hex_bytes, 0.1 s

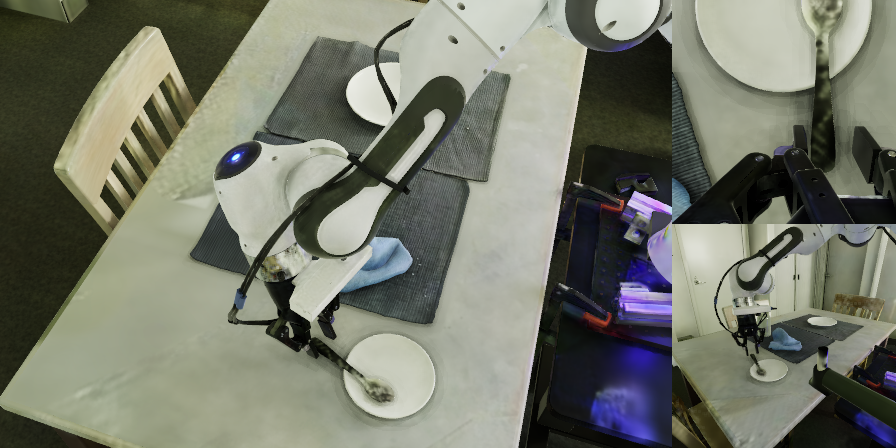R -22 937 515, 29 93 -23, -62 0 -78, 38. Camera 977, 0 78 62, 100 0 0

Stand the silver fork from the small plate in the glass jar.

7F47FE824800800800918
